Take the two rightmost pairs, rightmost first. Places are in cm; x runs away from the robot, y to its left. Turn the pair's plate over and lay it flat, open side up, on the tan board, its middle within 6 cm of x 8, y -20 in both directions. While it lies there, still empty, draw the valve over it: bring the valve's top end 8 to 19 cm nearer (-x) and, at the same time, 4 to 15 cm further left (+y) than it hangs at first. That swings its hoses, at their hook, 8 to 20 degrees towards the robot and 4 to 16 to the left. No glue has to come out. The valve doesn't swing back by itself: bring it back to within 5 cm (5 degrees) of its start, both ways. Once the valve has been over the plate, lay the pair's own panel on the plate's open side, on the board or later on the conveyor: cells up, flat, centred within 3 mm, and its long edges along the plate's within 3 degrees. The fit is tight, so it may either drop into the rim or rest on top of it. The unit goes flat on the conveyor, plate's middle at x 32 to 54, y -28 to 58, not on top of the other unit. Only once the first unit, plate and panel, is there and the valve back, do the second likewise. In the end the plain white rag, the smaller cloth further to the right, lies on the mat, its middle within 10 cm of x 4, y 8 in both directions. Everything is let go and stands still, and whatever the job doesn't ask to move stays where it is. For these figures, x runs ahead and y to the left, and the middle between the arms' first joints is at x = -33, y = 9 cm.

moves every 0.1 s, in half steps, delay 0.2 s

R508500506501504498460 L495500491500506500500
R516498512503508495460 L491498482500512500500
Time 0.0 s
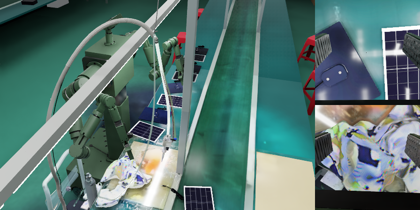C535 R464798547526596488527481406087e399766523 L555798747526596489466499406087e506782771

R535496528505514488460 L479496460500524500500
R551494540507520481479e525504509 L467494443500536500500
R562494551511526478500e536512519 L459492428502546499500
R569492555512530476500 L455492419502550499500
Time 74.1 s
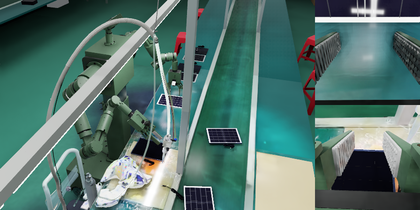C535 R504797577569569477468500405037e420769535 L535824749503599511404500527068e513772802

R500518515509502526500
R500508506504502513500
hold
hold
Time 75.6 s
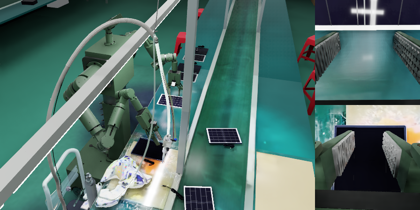C535 R503802582547587483465500406037e433769543 L534824746503599511404500527069e513772799

L494500471502504499500
L492498465500504500500
L492498463500504500500
L494498462500504500500
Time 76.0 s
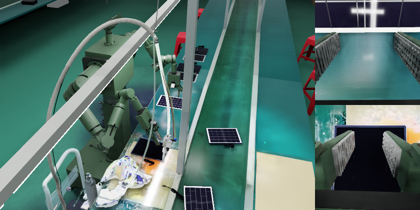C535 R503802582547587483465500406037e433769543 L533824741503599512404500528069e515773793

L494500462498504501500
L492500463498504499500e493514458
L490500463499504498500e490516455
L487500462500504500500
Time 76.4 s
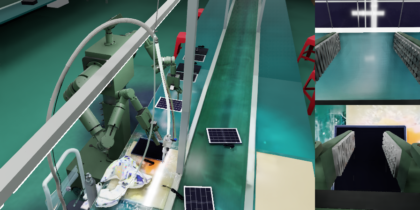C535 R503802582547587483465500406037e433769543 L532824733504599512405500531069e516774786

L490498463500504500500
L490498463
L488500464e485514454
L488500464e478516452
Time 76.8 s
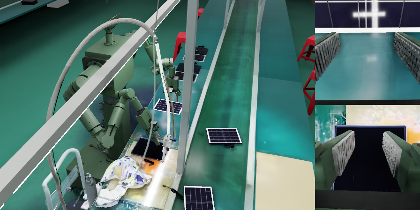C535 R503802582547587483465500406037e433769543 L529824725504599512406500534069e514776777

L483500463
L484500465501498502500
L486500464500496500500
L485498463500496500500e477510456
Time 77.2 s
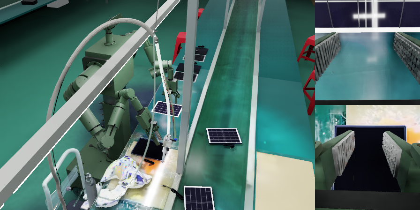C535 R503802582547587483465500406037e433769543 L527824719504599512406500534069e512778769

L484498465500496500500e473512454
L482500464498496501500
L484500465498496501500
L486500464500496500500
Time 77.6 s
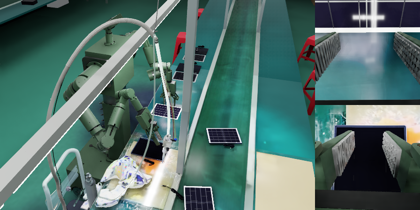C535 R503802582547587483465500406037e433769543 L523824710504599512405500531069e508780759

L488500464500496500500e478502458
L488498464500496500500e474504458
L483500463500496500500
L486500464500494500500
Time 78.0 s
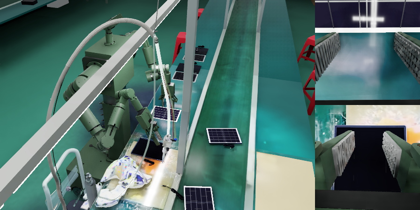C535 R503802582547587483465500406037e433769543 L521824703504599512404500528069e505780752

L486498466
L500500500
L500500500
hold
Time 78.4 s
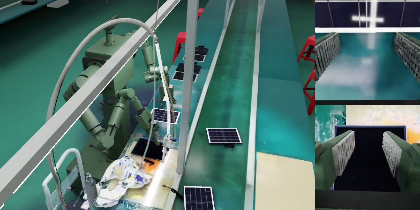C535 R503802582547587483465500406037e433769543 L518824697503599512403500525069e503779746

L499500496
hold
hold
hold
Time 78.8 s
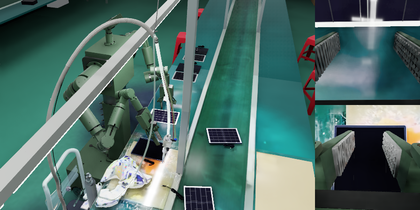C535 R503802582547587483465500406037e433769543 L518824697503599512403500525070e502779746

L500502500
hold
Le490504494
Le490504494
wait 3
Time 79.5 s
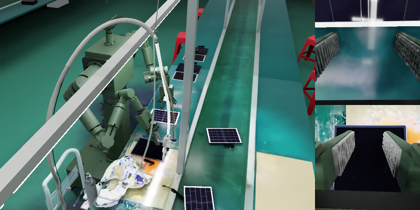C535 R503802582547587483465500406037e433769543 L518824697503599512403500525071e501780746

L498498501
L498496501
L499496496
L498498494
L498498494e484504486
L498498494e479504485
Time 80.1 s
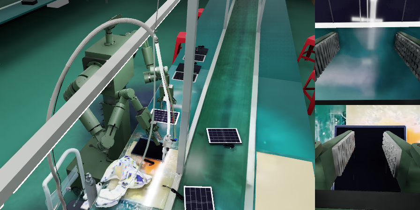C535 R503802582547587483465500406037e433769543 L518824697503599512403500525071e501780745

L497500497
hold
hold
hold
